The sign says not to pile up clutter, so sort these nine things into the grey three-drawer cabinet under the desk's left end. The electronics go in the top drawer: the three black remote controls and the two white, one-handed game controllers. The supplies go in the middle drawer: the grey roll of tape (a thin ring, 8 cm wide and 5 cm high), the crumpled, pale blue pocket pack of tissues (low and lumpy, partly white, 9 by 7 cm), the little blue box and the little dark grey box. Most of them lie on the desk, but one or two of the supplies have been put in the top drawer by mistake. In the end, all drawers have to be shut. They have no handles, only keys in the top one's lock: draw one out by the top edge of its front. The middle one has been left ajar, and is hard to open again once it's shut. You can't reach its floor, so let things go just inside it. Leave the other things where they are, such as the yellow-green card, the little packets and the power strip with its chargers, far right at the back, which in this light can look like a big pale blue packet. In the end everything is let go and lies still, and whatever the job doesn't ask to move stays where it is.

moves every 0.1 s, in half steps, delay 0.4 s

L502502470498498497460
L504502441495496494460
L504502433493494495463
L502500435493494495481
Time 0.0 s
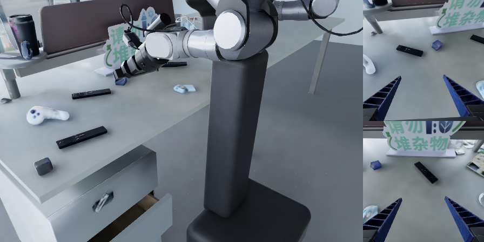C530 R524594570429558541552502586104e627532509 L454594487444556561574501567104e537532400

L504502431495494494492
L504502433496496495500
L505502432495496494500
L504504428492494493500
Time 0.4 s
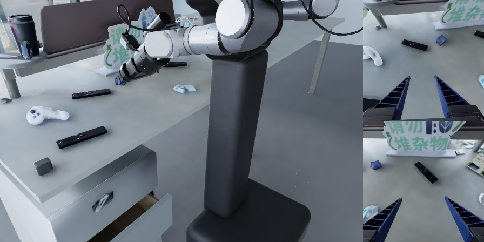C530 R524594570429558541552502586104e627532509 L455595475444560557572501569054e537524394

L504504433492494493500
L506506434494494492500
L508508430494494492500
L509508434492494493500
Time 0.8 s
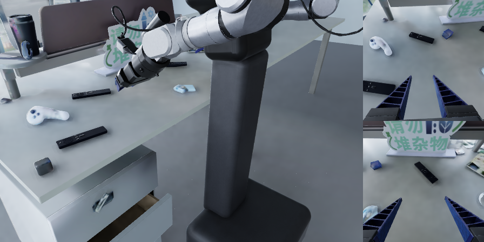C530 R524594570429558541552502586104e627532509 L456595462445564553570500572053e535513388

L512512435492494493500
L515516432494494492500
L516516434494494492500
L520518438493496495500
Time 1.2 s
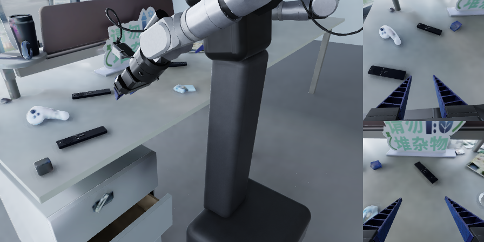C530 R524594570429558541552502586104e627532509 L457596450446569549567500574053e534504385

L523524436493498495500
L524526440495500494500
L527528443495500494500
L534532443495500494500
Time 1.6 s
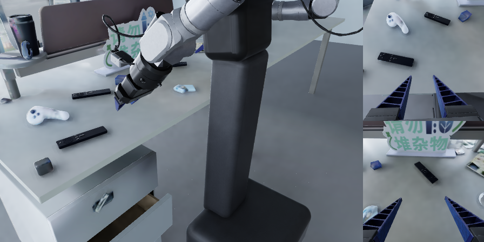C530 R524594570429558541552502586104e627532509 L460599436448573543564500577053e531495382

L532530447495498494500
L534534450495498494500
L534536453496500495500
L532534457496500495500
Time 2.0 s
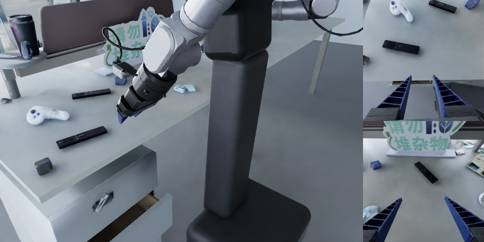C530 R524594570429558541552502586104e627532509 L465604424450576541564501577053e528491381

L520520474
L515516480499500496500
L515516480
L517518479
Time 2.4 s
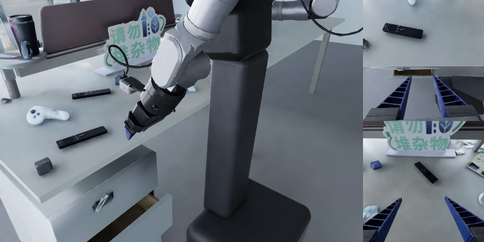C530 R524594570429558541552502586104e627532509 L472611415453579538564501577053e525491380

L515514483498500497500
L510512487
L508508491
L508508491
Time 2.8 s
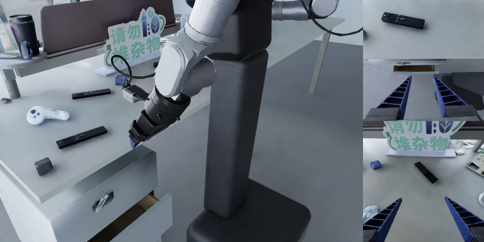C530 R524594570429558541552502586104e627532509 L475614411454580538564500577053e524492380

L507508492
L507508492
L507506492499500498500
L506504495
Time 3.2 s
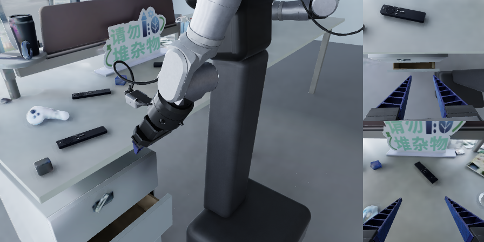C530 R524594570429558541552502586104e627532509 L476616409455581537564500577053e524493380

L503502498
hold
hold
hold
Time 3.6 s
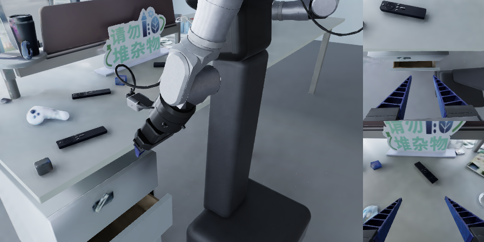C530 R524594570429558541552502586104e627532509 L477617407456582537564500577053e523493380

hold
L502508506508488494500
L506516511514476489500
L506520513517472486500
L506522513519470488500
L504522512519472488500
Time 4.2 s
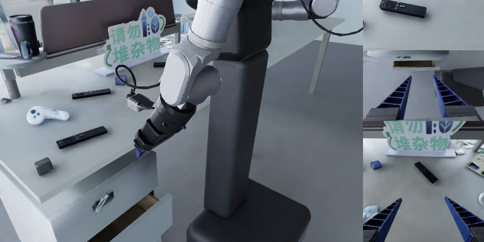C530 R524594570429558541552502586104e627532509 L478618407456582537561497579053e523494380

L507520512517472486500
L506520511517472486500
L507520512519472488500
L507522512517472489500
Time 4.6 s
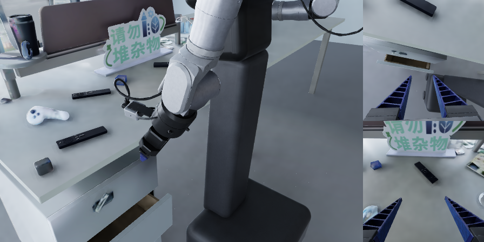C530 R524594570429558541552502586104e627532509 L479622410455581538542481589053e521498379

L507522512517472486500
L506520513517470486500
L504520512519472488500
L506520513519472488500
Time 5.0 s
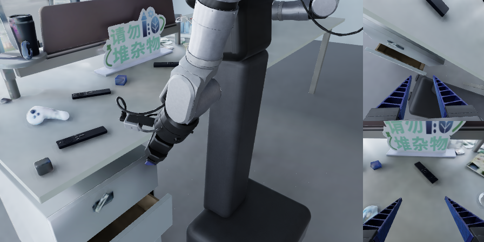C530 R524594570429558541552502586104e627532509 L480626412455580539521467592053e519502379

L506522511517472486500
L504520512517472486500
L507520512519472488500
L507520512519470488500
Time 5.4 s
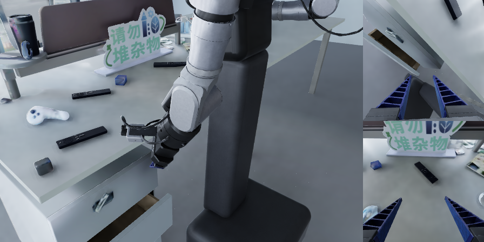C530 R524594570429558541552502586104e627532509 L481630415454579540497453588053e517507380

L507520512517470486500
L504516512517472486500
L503514510519472488500
L503514508519472488500
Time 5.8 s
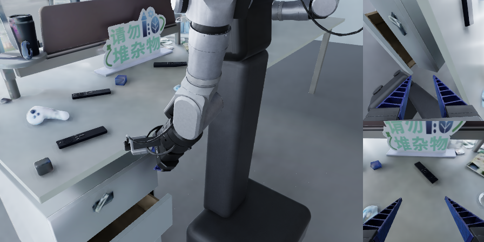C530 R524594570429558541552502586104e627532509 L482634417453578541475443578053e515512380

L503516508517472486500
L499526521518478494500
L496538534520482502500
L486544544520490510500
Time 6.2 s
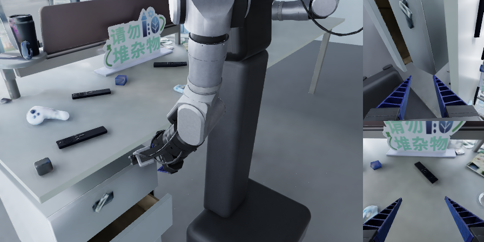C530 R524594570429558541552502586104e627532509 L483637419452577541456438565053e515516382

L479542542516496513500
L478536537513498513500
L489520519508498507500
L488514514
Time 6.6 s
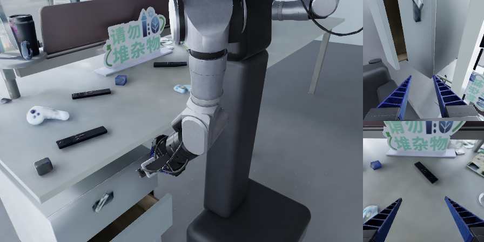C530 R524594570429558541552502586104e627532509 L482642424447572544446431548053e514525386

L484514515
L482512522501500502500
L484510515
L489510511
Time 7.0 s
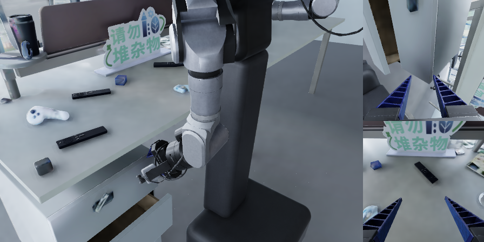C530 R524594570429558541552502586104e627532509 L478648430442565549450424542053e514536393

L489508509501498502500
L491506507
L492504509
L492504509
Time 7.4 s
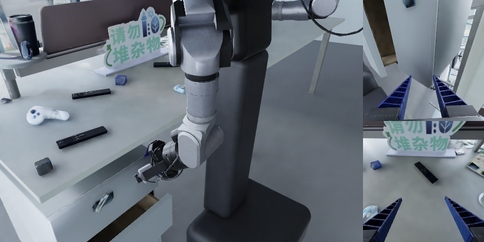C530 R524594570429558541552502586104e627532509 L476650433441564549451423542053e513539395

L492506509
L495504507
hold
hold
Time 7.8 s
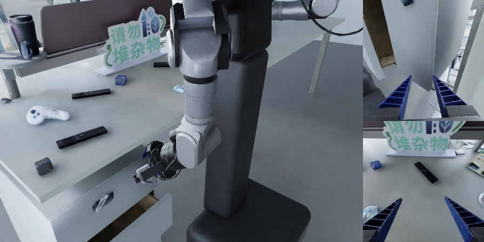C530 R524594570429558541552502586104e627532509 L474651434441564549451423541053e512540396

hold
hold
L505508496
L508516491
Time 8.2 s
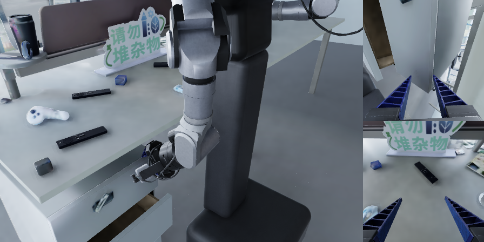C530 R524594570429558541552502586104e627532509 L473652435441564549451423541053e512542397

L513520490
L516524488
L525524480
L535526473495500494500
L546524464491502489500
L557522456489502489500
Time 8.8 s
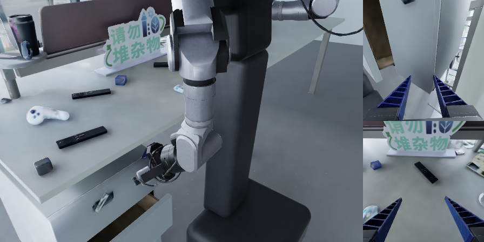C530 R524594570429558541552502586104e627532509 L473653435439561551453420539056e512544400

L560520453487502487506
L557518456487500487500
L500500500500500500500
L500500500500500500500
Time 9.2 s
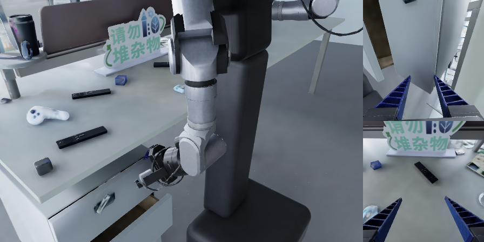C530 R524594570429558541552502586104e627532509 L476653432439560551454420538058e513546402

L489504511
L491506507
L490502503
L496498501
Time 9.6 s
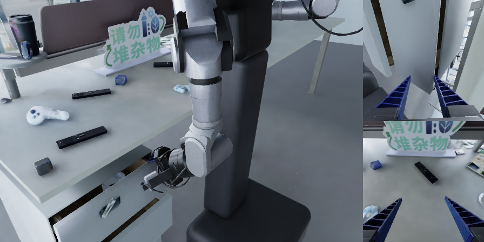C530 R524594570429558541552502586104e627532509 L478653431439561551453421539054e514544401

hold
hold
hold
hold
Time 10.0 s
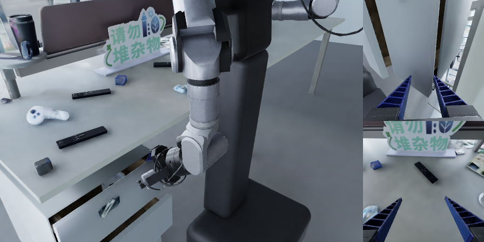C530 R524594570429558541552502586104e627532509 L477653432439562550452421539054e514544401

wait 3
L499500498500500500521
L500500500500500500521
L500500500500500500513
hold
hold
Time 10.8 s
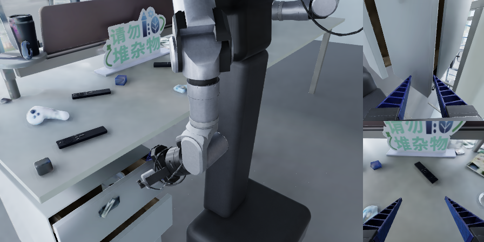C530 R524594570429558541552502586104e627532509 L477653432439562550452421539058e514544400

hold
hold
L495514504494500492500
L492526506486500486500
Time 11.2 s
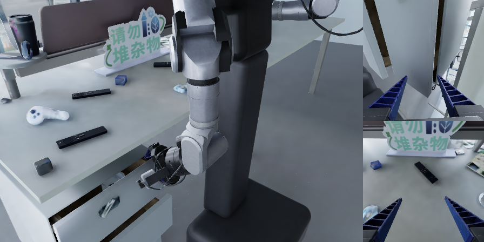C530 R524594570429558541552502586104e627532509 L477653432439562550452421539074e513543399

L503516500486500483500
L520508490488500484500
L531502475485500484500
L539500469484500482500
L555498457480498480500
L563496448477498480500
